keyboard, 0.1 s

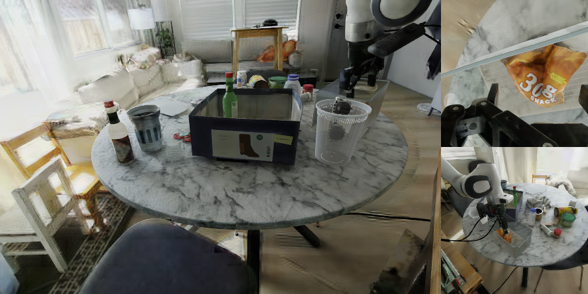R 424 226 703, 25 96 13, -87 28 -41, 88. Camera 339, -3 49 87, 100 6 0

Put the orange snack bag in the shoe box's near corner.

> d1 f8 w1 x1
